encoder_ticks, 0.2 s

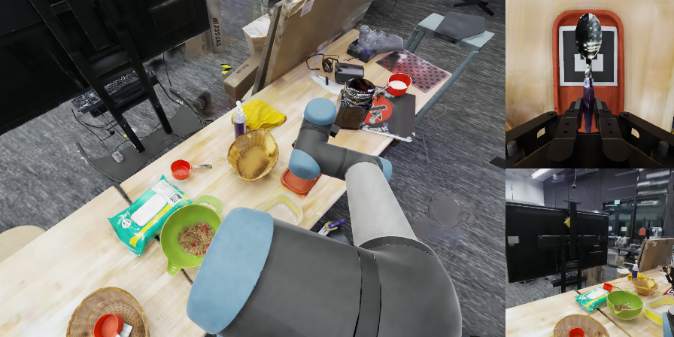R joints -256 -82 116 -133 -93 17, 240 -479 70, -1 -16 -99, -100 7 0, 14. Camera 146 2 771, 29 -42 -86, -83 -56 0
-869,1118,3369,531,992,2246,14

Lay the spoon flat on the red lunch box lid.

-872,1160,3408,450,994,2231,0
